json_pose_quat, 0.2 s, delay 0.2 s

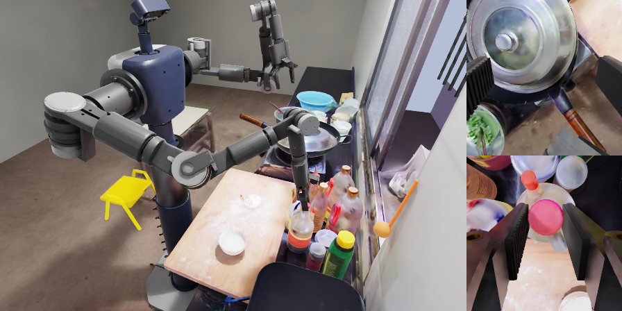R 648 -121 272, 26 0 -97, 1 -100 0, 27. L 461 377 512, 28 -2 -96, -68 -71 -18, 75. Camera 628 -815 920, -28 78 -56, 94 34 0
{"right": {"position": [0.648, -0.121, 0.272], "rotation": [0.002, 0.991, 0.003, 0.131], "gripper": 0.027}, "left": {"position": [0.461, 0.377, 0.512], "rotation": [0.043, -0.915, 0.376, -0.137], "gripper": 0.075}}

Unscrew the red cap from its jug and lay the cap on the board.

{"right": {"position": [0.639, -0.126, 0.272], "rotation": [0.006, 0.986, -0.105, 0.128], "gripper": 0.000}, "left": {"position": [0.461, 0.376, 0.512]}}
